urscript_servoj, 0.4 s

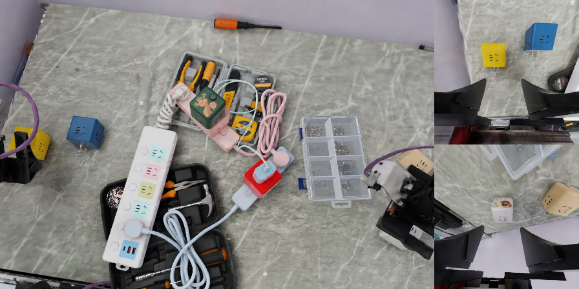R joints -9 95 71 -68 0 -72, 266 -383 105, -2 1 -100, 89 -45 -2, 88. L joints 34 81 52 -33 19 28, 277 444 95, 55 -3 -83, 2 -100 5, 87. Camera 157 -3 787, 30 5 -95, 15 -99 0
servoj([-0.1615, 1.6563, 1.2447, -1.1870, -0.0052, -1.2626]) # right
rq_move(2) # right
servoj([0.6000, 1.4143, 0.9042, -0.5844, 0.3379, 0.4820]) # left
rq_move(4) # left

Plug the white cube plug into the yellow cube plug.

servoj([-0.1604, 1.6443, 1.2366, -1.1825, 0.0054, -1.2769]) # right
servoj([0.7566, 1.2983, 0.6376, -0.1922, 0.5974, 0.5305]) # left
rq_move(1) # left
